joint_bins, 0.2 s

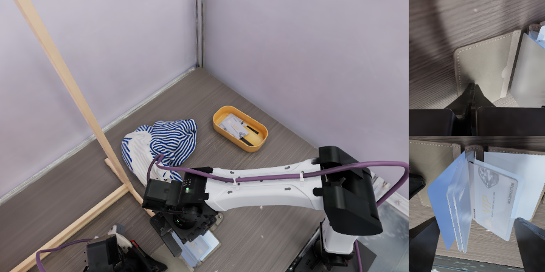R joints 35 107 78 -51 -5 40, 270 -65 62, 9 18 -98, -6 -98 -19, 76. L joints -32 111 65 -20 24 -35, 283 24 15, 9 -54 -84, -6 -84 54, 0. Camera 148 6 759, 38 -39 -84, -71 -70 0

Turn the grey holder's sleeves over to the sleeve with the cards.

125 122 124 133 119 128 205 128 128 128 128 128 128 1
